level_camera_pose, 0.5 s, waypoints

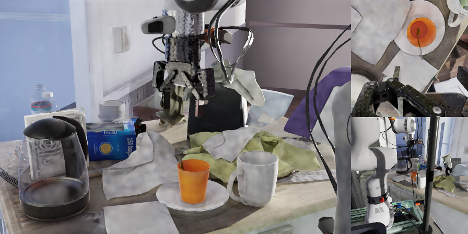R 15 270 933, 0 100 0, 77 1 -63, 87. Camera 492, 0 29 96, 100 0 0
R504567483500600500577501437087

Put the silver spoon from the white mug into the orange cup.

R504568484500600501577500436087
